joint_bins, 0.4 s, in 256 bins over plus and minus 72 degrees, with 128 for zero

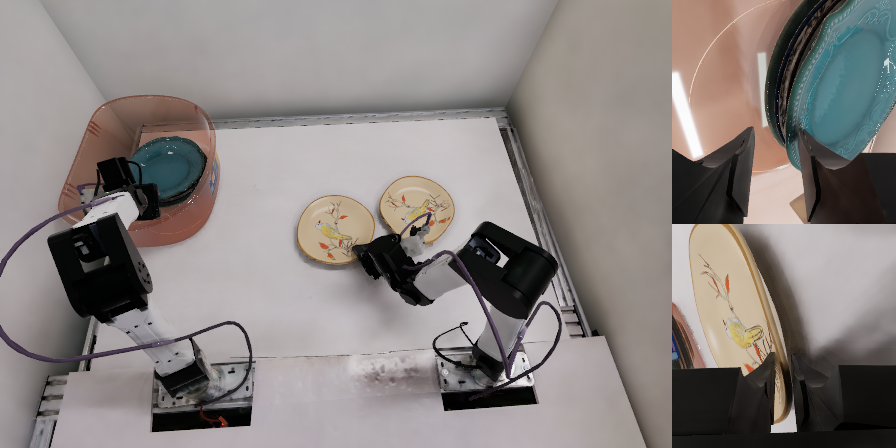R joints 45 103 27 36 23 94, 301 -57 22, 78 21 -59, -48 -40 -78, 11. L joints 19 107 67 -14 -6 -73, 437 460 77, 50 33 -80, 85 1 53, 33. Camera -133 32 940, 49 -3 -87, -6 -100 0

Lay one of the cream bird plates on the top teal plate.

128 113 131 121 128 127 0 129 107 137 109 135 128 186
